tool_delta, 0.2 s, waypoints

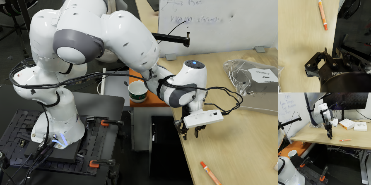R 210 929 671, 7 99 -15, -97 4 -24, 45. Camera 1001, 0 71 70, 100 0 0

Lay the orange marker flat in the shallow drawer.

R528485506499492492500
